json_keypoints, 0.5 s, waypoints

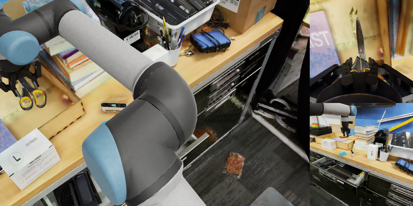R 839 245 467, -1 0 -100, -6 -100 0, 45. Camera 129 301 1176, 48 -37 -80, -61 -79 0
{"arm": {"points": [840.2, 245.3, 586.7, 841.1, 277.3, 466.6, 837.2, 212.4, 466.8]}}

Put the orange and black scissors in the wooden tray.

{"arm": {"points": [841.2, 242.6, 577.5, 841.1, 254.4, 457.4, 839.5, 229.5, 457.5]}}
